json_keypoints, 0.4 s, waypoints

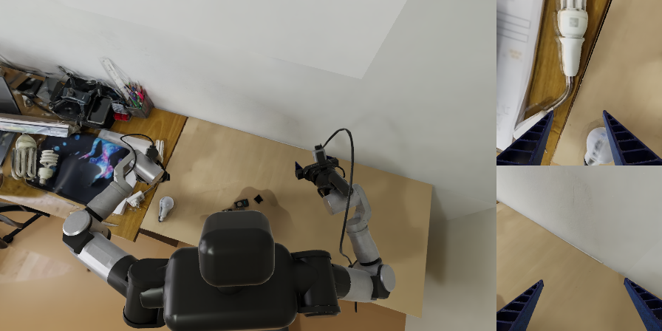R 440 -312 197, 79 22 -58, 27 -96 0, 103. L 423 329 86, 20 14 -97, -2 -99 -14, 65. Camera 14 -45 1299, 35 -2 -94, -6 -100 0
{"right": {"points": [345.4, -338.7, 266.3, 423.0, -252.8, 197.0, 456.7, -371.5, 197.6]}, "left": {"points": [399.8, 312.7, 202.9, 422.6, 287.2, 80.2, 424.0, 371.5, 92.6]}}

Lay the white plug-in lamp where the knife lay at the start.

{"left": {"points": [427.0, 331.5, 205.8, 446.8, 300.1, 84.9, 449.7, 379.4, 91.0]}}
